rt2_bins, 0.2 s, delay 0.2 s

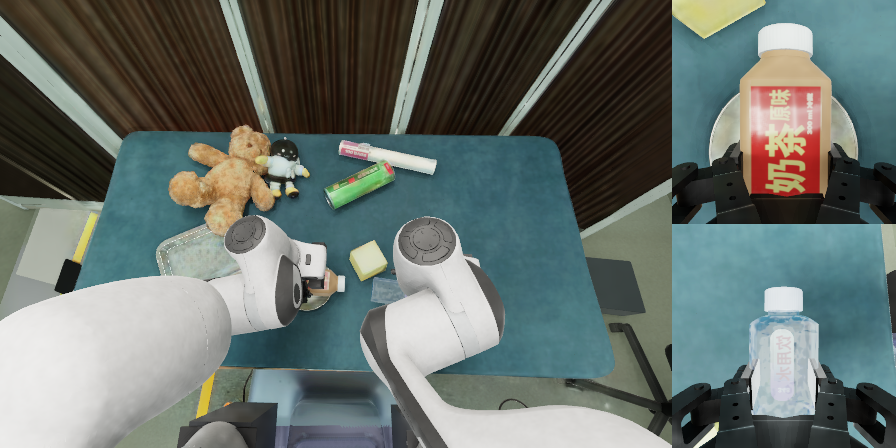R 332 -191 141, -3 -21 -98, -99 14 0, 36. L 379 61 51, -1 -21 -98, -100 5 0, 49. Camera 209 -19 835, 38 2 -93, 1 -100 -1

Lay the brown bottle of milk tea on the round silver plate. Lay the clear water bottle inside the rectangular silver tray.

0 128 128 128 128 128 128 254 128 128 129 128 128 128 207
